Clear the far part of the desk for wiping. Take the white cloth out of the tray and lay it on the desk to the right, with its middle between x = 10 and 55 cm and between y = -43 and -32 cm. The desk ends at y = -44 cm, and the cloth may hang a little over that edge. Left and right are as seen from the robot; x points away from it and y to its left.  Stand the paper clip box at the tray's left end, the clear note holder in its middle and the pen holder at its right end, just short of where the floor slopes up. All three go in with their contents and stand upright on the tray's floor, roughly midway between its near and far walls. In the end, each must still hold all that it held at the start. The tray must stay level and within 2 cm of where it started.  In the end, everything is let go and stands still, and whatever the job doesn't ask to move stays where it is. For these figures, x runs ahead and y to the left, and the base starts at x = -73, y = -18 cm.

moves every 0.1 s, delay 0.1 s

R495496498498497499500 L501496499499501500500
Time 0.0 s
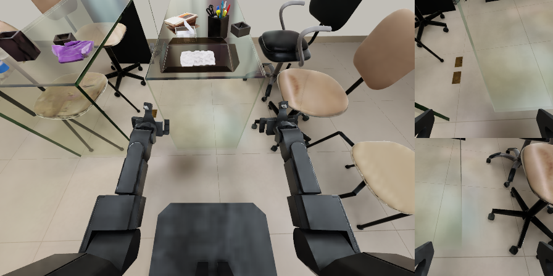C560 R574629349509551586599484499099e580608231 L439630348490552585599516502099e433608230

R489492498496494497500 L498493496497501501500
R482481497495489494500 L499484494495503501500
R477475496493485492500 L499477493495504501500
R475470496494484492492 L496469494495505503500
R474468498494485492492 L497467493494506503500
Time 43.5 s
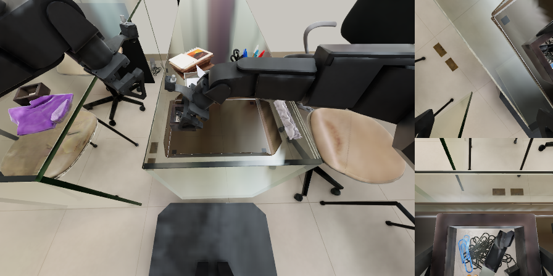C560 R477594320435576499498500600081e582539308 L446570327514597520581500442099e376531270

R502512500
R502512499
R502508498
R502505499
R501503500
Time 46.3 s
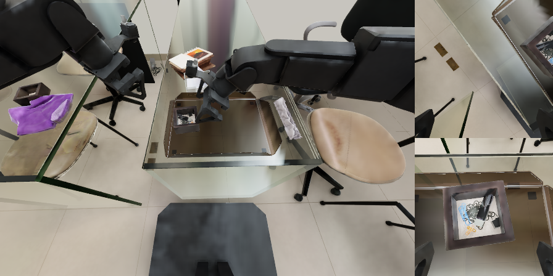C560 R492586324435576501502500600099e595532303 L446570327513597520581501441099e377526271

R526489494501505504500e532508479 L516503507499505499500e509476514
R522492491500505505500 L514500511500507502500
R526489491501505506500 L520501516500510500500
R539489493501508506500 L527504519499512500500
R528493496501506504500 L517502514499506500500e515481518
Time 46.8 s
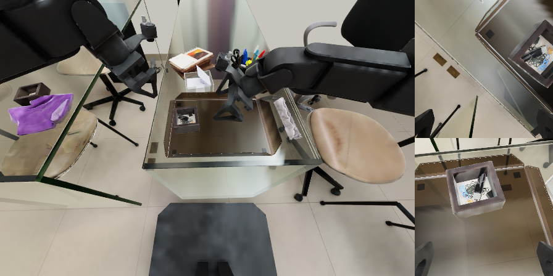C560 R507581323430570510514500599099e611533292 L455571331516597517570501429099e382522278

R524492496501505505500 L515501517499506500500e516476518
R526490499502506506500 L514500521500510501500
R539490503501509506500 L520502526499510500500
R540491509502510506500 L518503527499510500500
R536490512503509506500e523502470 L517501530499510500500e527481523
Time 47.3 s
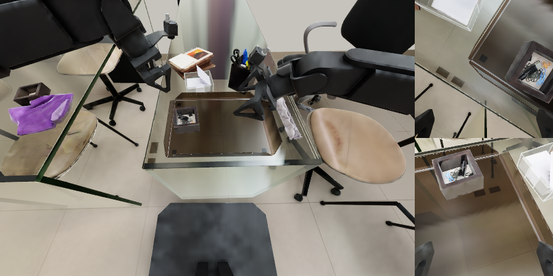C560 R522579326426564521527500596099e623533280 L464572339518597514555501417099e390519288

R534491514503509505500e519503473 L514500533499509500500e529478523
R523494511502507503500 L506498524501504502500
R525495517502508503500 L506499524500504500500
R527493522503508505500 L509501526499509500500
R536494528503511504500 L513500537500508500500e536484522
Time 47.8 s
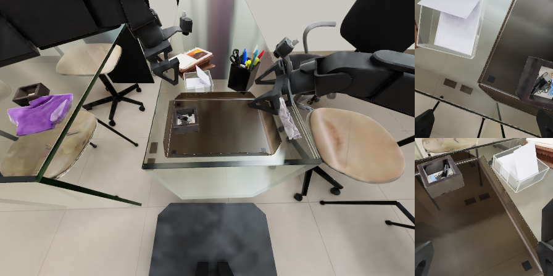C560 R532576330423556531537500593099e629533272 L470572349520598509538501408099e400515296

R528497521501509502500 L508499525500504500500e526481515
R526496519501508502500 L504497525500504501500
R528494521502508504500 L507496528500508500500
R534493526503510505500 L510498534500507500500
R528495520502509503500 L508498525501504500500
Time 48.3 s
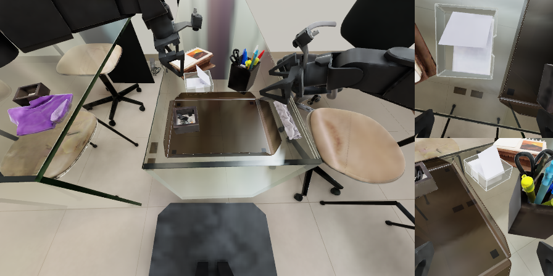C560 R543574340424550542548499588099e632532268 L476573360521598505521500402099e413513303

R523497515501507502500 L503503519
R519496513501506503500 L501508514501500500500
R521495514501506502500 L502512512e518496506
R519496512501506502500 L506511509e519495507
R517495510501505502500e503504493 L503506507500500502500
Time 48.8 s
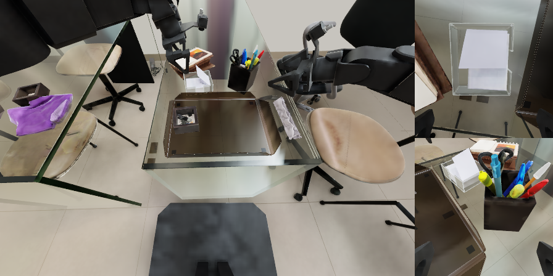C560 R551573347426547549555499583099e633532266 L479577366522597505518501402099e422514308

R513496506501503501500 L500500507
R512497506501503501500 L499502506
R511496505501503501500 L500504505
R511496506501503501500 L502506504
R512496506501504501500 L503506504
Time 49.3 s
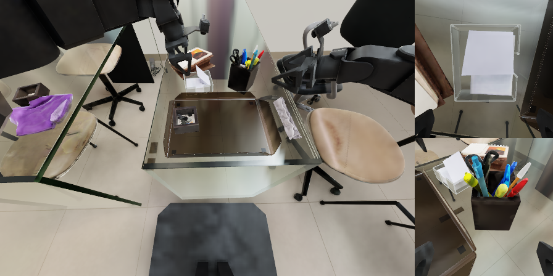C560 R554573350427545552558500582099e633533266 L480580368521598504517501402099e425515309

R511497505501503501500 L502504503
R509497503 L500502503
R509497502 L499499503
R507497501 L499498503
R506497501 L500497503
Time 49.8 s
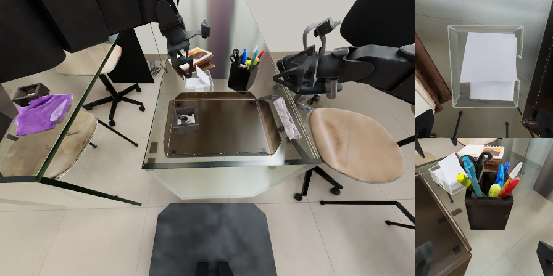C560 R555573351428544553559500581099e633533265 L480582368521598504517501402099e426516309

R507497501 L500497503
R505498500 L500497503
R503499500 L500496503
L501494503
L501494502
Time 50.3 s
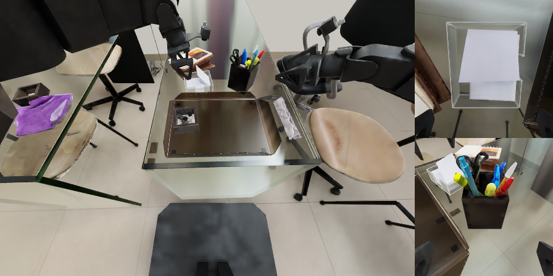C560 R557572351428544554560500580099e634533265 L480583368520598504518501402099e427516309

L501498501
hold
hold
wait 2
L502506499
L503513499
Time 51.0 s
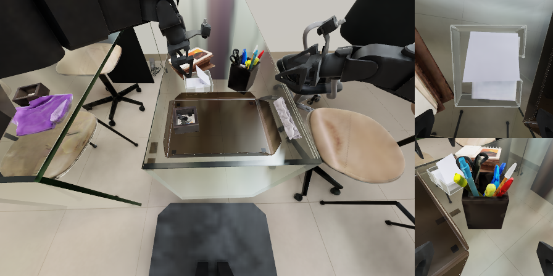C560 R557572351428544554560500580099e634533265 L480582369520598505518501402099e427515309

L504519498
L504523498
L502526497
L501524498
L500516499
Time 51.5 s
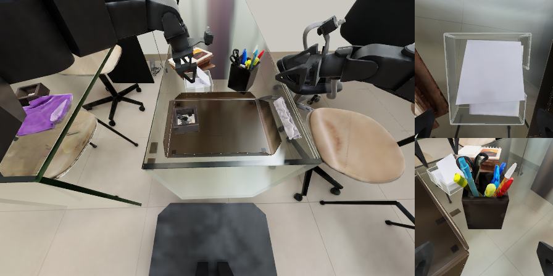C560 R557572351428544554560500580099e634533265 L483588369522597505517501401099e429518310

L500514499
L500514500
L500516499
L500515498
L500514498
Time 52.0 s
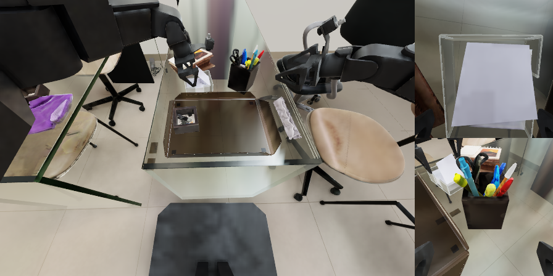C560 R557572351428544554560500580099e634533265 L484592369522597505518501402099e431521311

L500513498
L500514498
L499513498
L499510498
L498508498
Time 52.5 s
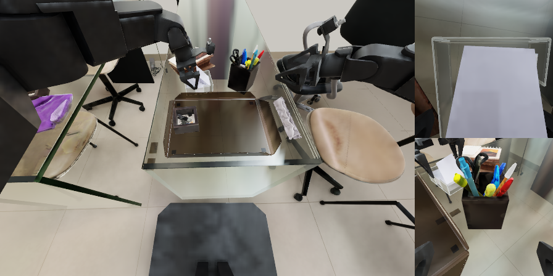C560 R557572351428544554560500580099e634533265 L484595370522597505518501402099e432522311

L498507498
L498507498
L498507498
L499507497
L499505498
L500503498
L500501500
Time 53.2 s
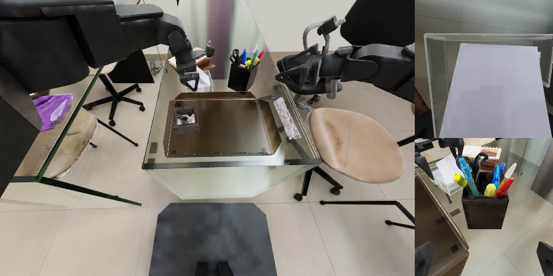C560 R557572351428544554560500580099e634533265 L484597369521598505518501402099e432523311

hold
L500500500500501500460
L500500500500501500460
L500500500500500500460
L500500500500500500460
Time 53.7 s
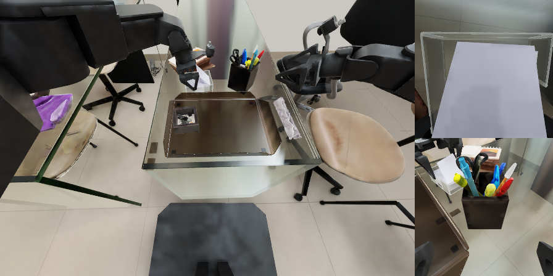C560 R557572351428544554560500580099e634533265 L484597369521598505517501401089e432523311

L500500500500500500460
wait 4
L500490500
L500479500
L500463495
L502448491
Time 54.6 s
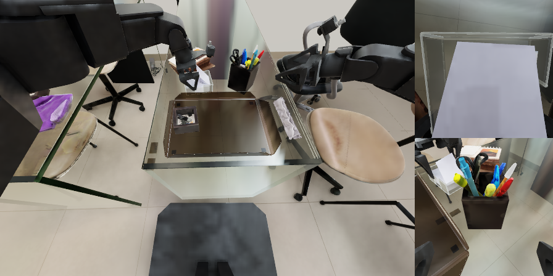C560 R557572351428544554560500580099e634533265 L484595368519598503517499402089e431522311

L498457480502503498490
L497474470502504498490
L500489460500505498490e464500486
L507493457500506498490e470503488
L512493458500506497490
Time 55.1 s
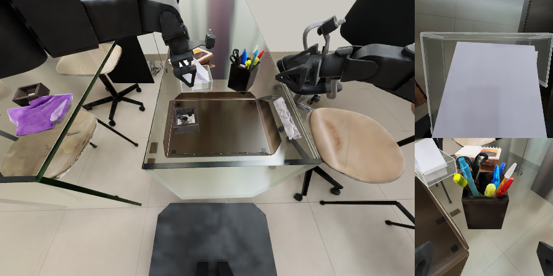C560 R557572351428544554560500580099e634533265 L483584356519598504515501401089e420516307

L510495458500506499490
L512495460500505498490
L513496461501505498490
L515497462501505499490
L516497463500505499490
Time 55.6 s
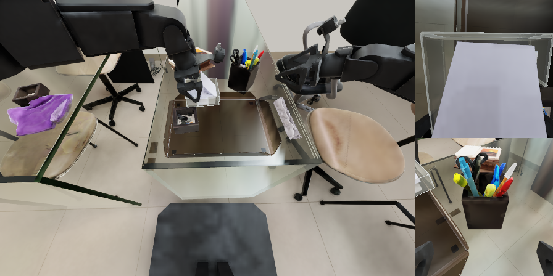C560 R557572351428544554560500580099e634533265 L490584339520598502509501400089e413517304

L515496468500505499490
L512497473500504499490
L508497483
L507498485
L506498487501502499490
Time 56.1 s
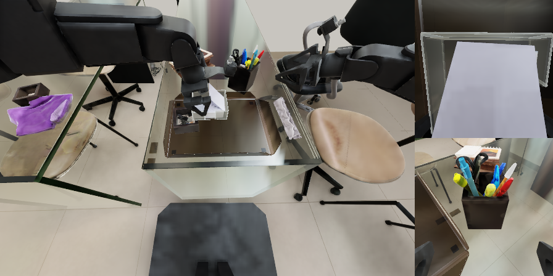C560 R557572351428544554560500580099e634533265 L495585327520598501505500400089e413517304

L508498485501504499490
L507498488e503494501
L507498490e504493501
L504497492
L504495494
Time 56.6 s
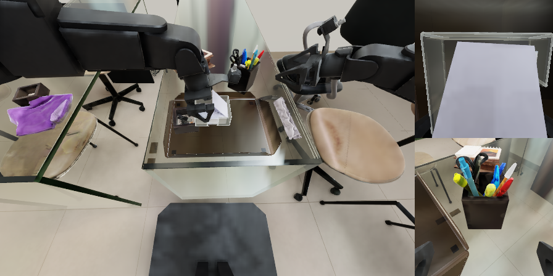C560 R557572351428544554560500580099e634533265 L497586323520598501504500400089e414518304

L504497495
L505499493
L505499494
L503498494
L502498496
